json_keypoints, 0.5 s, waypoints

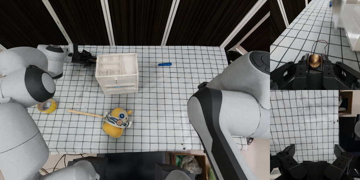R 333 -247 317, -1 1 -100, -100 0 1, 85. L 688 313 25, 24 -81 -54, -96 -29 1, 26. Camera 156 -3 885, 37 2 -93, 9 -100 1
{"right": {"points": [333.7, -248.0, 436.6, 385.2, -246.9, 316.2, 280.3, -246.9, 317.0]}, "left": {"points": [659.2, 410.0, 89.6, 666.3, 306.4, 25.3, 710.4, 319.9, 25.0]}}

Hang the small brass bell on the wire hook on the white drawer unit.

{"left": {"points": [604.2, 411.6, 159.4, 636.3, 321.5, 86.2, 654.5, 330.7, 85.7]}}
